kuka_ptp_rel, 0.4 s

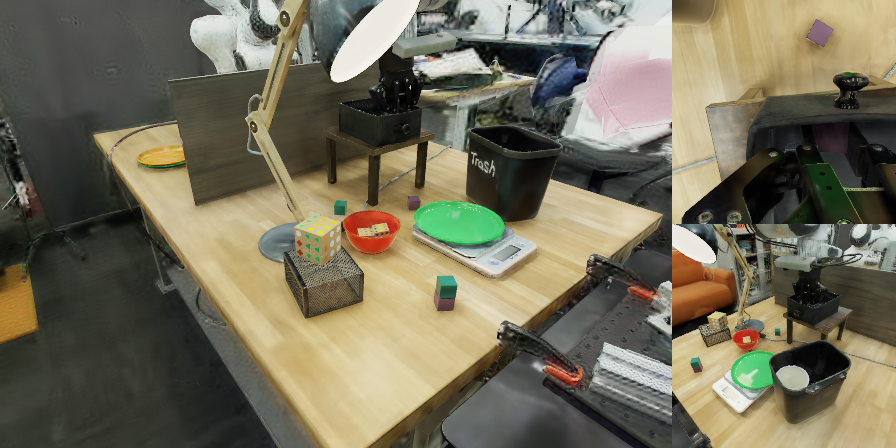R joints -4 34 -4 -94 -1 123 0, 660 -100 185, -8 -6 -100, 15 99 -7, 26. Camera 29 567 434, 69 -53 -49, -61 -79 -2

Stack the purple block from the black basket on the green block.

PTP_REL {A1 0.24, A2 -3.51, A3 -0.09, A4 2.91, A5 -0.18, A6 -6.48, A7 0.37}
GRIP(0.0)
